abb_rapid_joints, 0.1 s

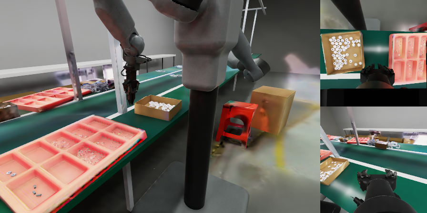R joints 84 -75 -86 116 4 -30 -78, 297 -453 160, 76 30 -58, 36 -93 -1, 89. L joints 125 62 -64 -123 9 0 48, 316 156 94, 4 8 -100, -3 100 8, 17. Camera -252 745 379, 51 -78 -36, -84 -55 -1
T_ROB_R: MoveAbsJ [83.7,-74.6,-86.0,116.4,3.6,-30.2,-78.4], vmax, fine, tool0;
T_ROB_R: g_MoveTo 89.4;
T_ROB_L: MoveAbsJ [125.3,62.5,-64.3,-123.5,8.9,0.3,48.0], vmax, fine, tool0;
T_ROB_L: g_MoveTo 17.3;

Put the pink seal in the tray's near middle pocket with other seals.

T_ROB_L: MoveAbsJ [128.4,66.2,-69.2,-121.8,4.9,3.1,49.6], vmax, fine, tool0;
T_ROB_L: g_MoveTo 16.8;
